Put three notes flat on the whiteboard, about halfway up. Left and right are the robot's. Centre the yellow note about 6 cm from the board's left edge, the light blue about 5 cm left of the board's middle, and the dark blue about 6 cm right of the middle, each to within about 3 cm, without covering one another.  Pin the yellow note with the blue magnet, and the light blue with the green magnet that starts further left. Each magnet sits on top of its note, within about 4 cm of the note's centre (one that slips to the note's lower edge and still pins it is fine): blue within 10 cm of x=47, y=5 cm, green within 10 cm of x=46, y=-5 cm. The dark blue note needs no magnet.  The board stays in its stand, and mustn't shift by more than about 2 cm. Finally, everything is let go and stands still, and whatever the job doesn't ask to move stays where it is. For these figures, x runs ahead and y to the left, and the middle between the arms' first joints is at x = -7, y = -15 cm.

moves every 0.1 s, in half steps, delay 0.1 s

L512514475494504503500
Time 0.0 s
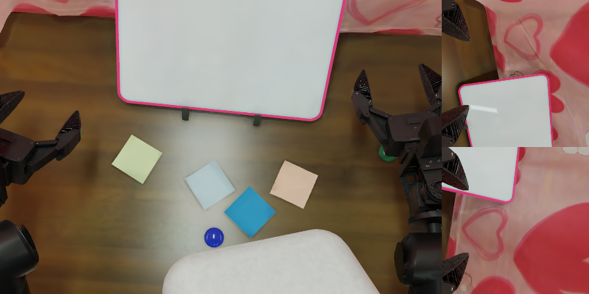C580 R577727327492530595600498509093e579714180 L436723310529557577594498466093e435714191

L522528450487508507500
L517520462490506505500
L520530474494506505500
L526550472492506505500
L533564463488506503500
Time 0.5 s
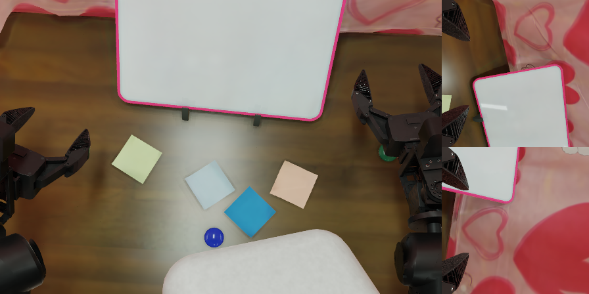C580 R577727327492530595600498509093e579714180 L440729303530563572592500462093e434711185

L520542476492504503500e489484471
L520544478492506503500e482484476
L520556476491506507500
L531568469488506505500
L522542480492506503500
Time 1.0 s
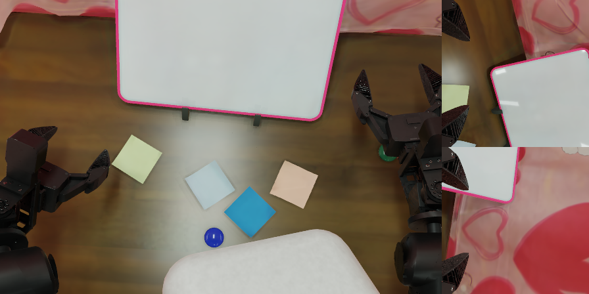C580 R577727327492530595600498509093e579714180 L446744296530570565590501457093e433707177

L521544482492506503500e481490492
L522556482490506505500e475488494
L530570475488508505500
L521544484492506503500
L521546486492504503500
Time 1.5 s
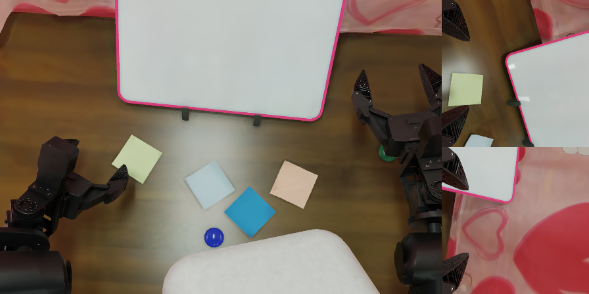C580 R577727327492530595600498509093e579714180 L451755292531575559588501453093e430706176

L523558490492506505500
L531564487490508503500e481502516
L519542492492504503500e479500514
L514534499494504505500
L514534503496504504500
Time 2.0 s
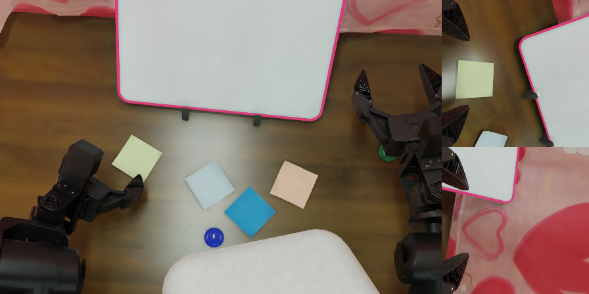C580 R577727327492530595600498509093e579714180 L456768290530579553587500450093e428706178

L514534503496504502500
L512526503496504502500
L508520503
L506516503498502500500
L504514502e487502513
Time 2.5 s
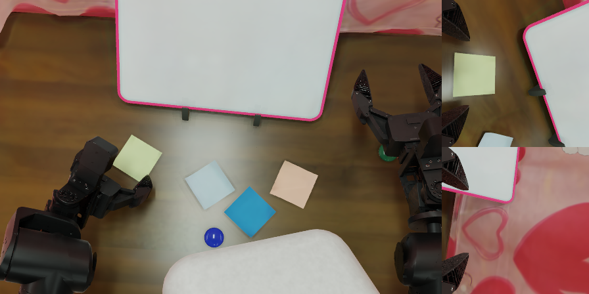C580 R577727327492530595600498509093e579714180 L459775290530581550585500448093e427708181

L504512502498502502500e485500513
L502512502
L504510502
L504510502498502500500
L502508502
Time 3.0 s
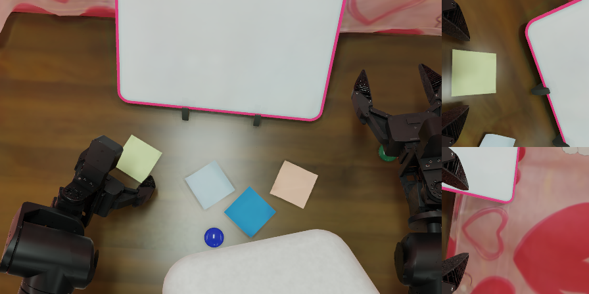C580 R577727327492530595600498509093e579714180 L460777291530582548585500447093e426708183

hold
hold
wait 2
L507516509500498502500
L514532519500496502500
L514528517
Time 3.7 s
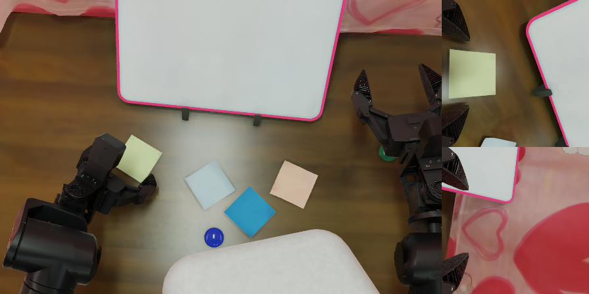C580 R577727327492530595600498509093e579714180 L461781293529583548585501448093e427709185

L507516509
L503506506
L502502502
L500500502500498500490
L500500502500498500490e488498505
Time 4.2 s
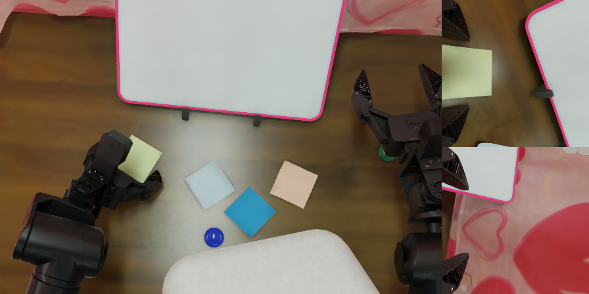C580 R577727327492530595600498509093e579714180 L463783294529583548585501448091e428710187

L500500500500500500482e486496505
L496500500500502502487
L500500500500500500486
L500502498500498500491
L495490494498498500493
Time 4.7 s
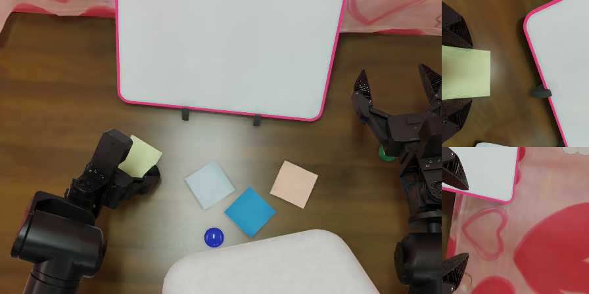C580 R577727327492530595600498509093e579714180 L463783295529583548585501448074e427710188

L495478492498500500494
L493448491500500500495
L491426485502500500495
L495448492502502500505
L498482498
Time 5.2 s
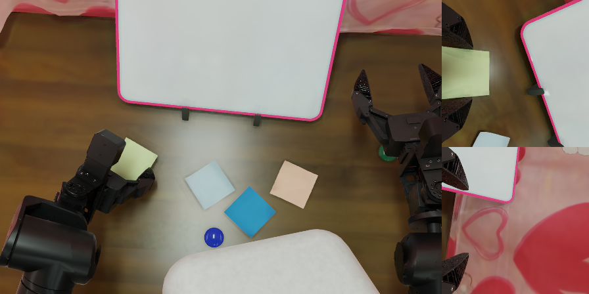C580 R577727327492530595600498509093e579714180 L461773292528583548586501448072e425709186

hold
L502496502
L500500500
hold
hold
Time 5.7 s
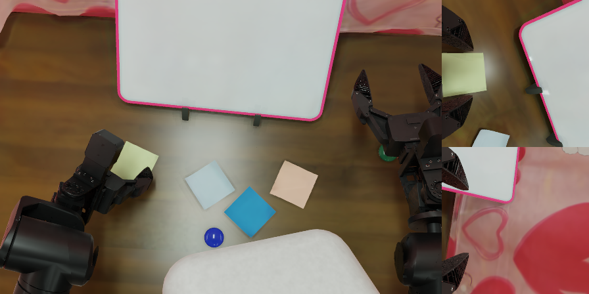C580 R577727327492530595600498509093e579714180 L461772291529583548585500448068e424709186

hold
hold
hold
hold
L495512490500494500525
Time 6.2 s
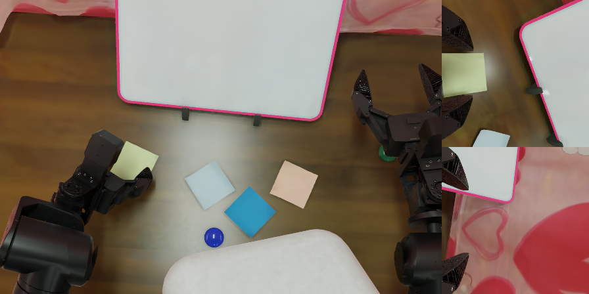C580 R577727327492530595600498509093e579714180 L461772291529583548585500448068e425708185

L490524481500488500525
L494536478498486498519
L497538488500486498508
L504536504500492500500
L509536511
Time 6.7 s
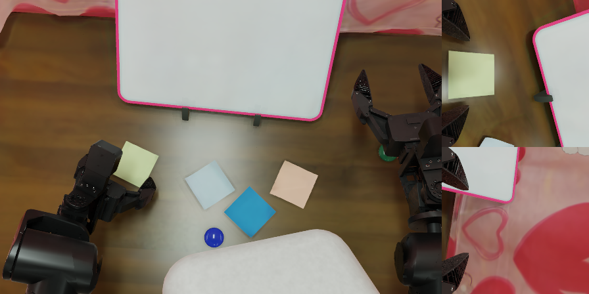C580 R577727327492530595600498509093e579714180 L459780289523583550590501456093e429708181

L511522515
L509514509e491504515
L507506507e485500511
L500502504
L502498504500500500490
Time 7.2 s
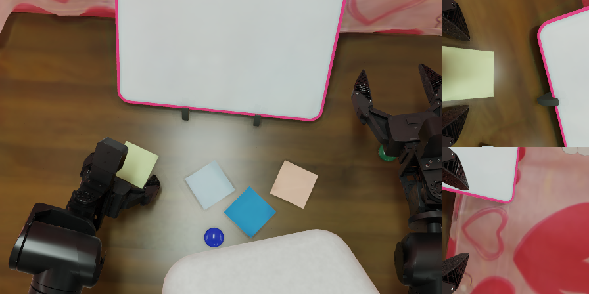C580 R577727327492530595600498509093e579714180 L460784291524583550590501457093e429709183

L504498502500500498490
L504498502500500498482
L502498502500500500487
L502500500500500500485e488496503
L502504496500500500490e486496503
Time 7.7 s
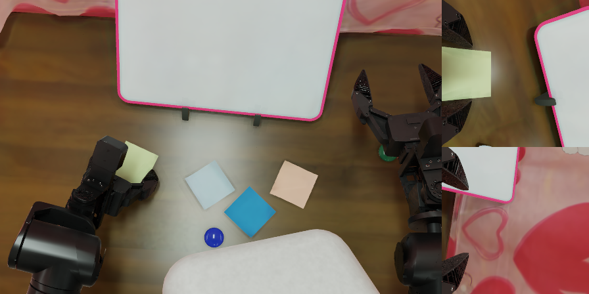C580 R577727327492530595600498509093e579714180 L461783292524583551590501457076e429709184

L497492492498500500493
L495480488498500500495
L493450487500500500495
L493426485500500500495
L497446494502500500505
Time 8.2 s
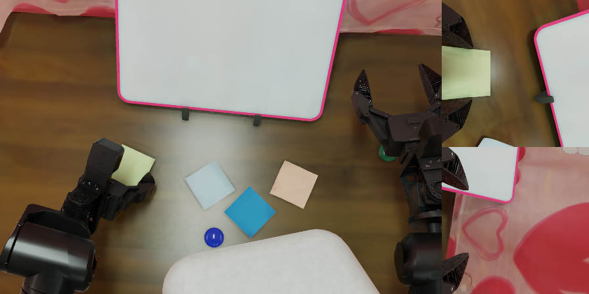C580 R577727327492530595600498509093e579714180 L459777289524584550590500457073e427708183

L500478504
hold
hold
hold
L505470516512496497500
L507440532522490494500
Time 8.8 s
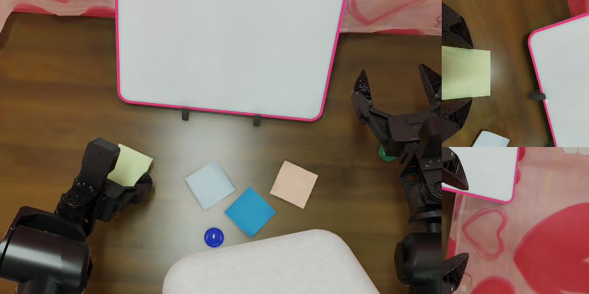C580 R577727327492530595600498509093e579714180 L459771289524582552590501457073e427708182

L515430557529486491500
L517432581533486489500
L519448575529488489500
L512460567525488492500
L514468563523490492500e503510516
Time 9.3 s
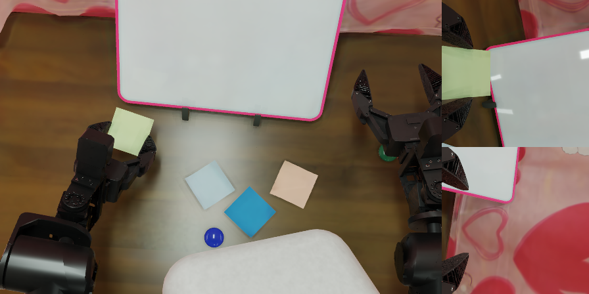C580 R577727327492530595600498509093e579714180 L462756305522564573594504467073e434709179

L511480539514494495500e483504516
L508486539512494497500
L513476557520492494500
L518472567524490494500e503514530
L511486539514494495500e482506524
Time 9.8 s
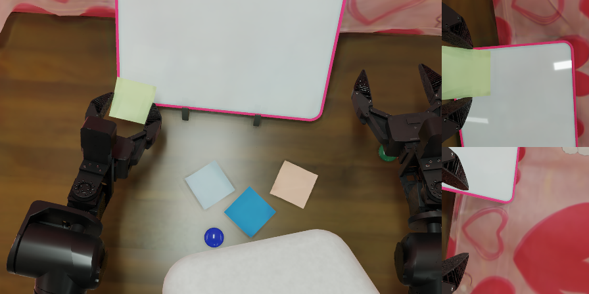C580 R577727327492530595600498509093e579714180 L465749319519549585597504476073e436711183

L512490541514496497500
L509486561520492496500
L518484571521492492500
L514492543512494495500e485508535
L512500543512494495500e479506540
